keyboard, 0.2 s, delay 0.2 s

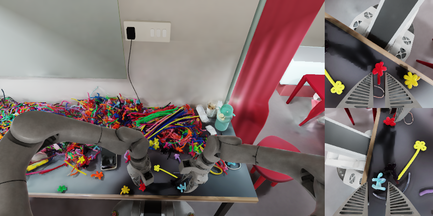R 140 925 417, -27 96 -4, -17 0 99, 44. L -75 930 433, 0 100 0, -85 0 -52, 26. Camera 962, 2 70 72, 100 -3 0

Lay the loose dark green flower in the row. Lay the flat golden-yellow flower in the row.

R> d1 r5 s1 z3 L> r6 z3
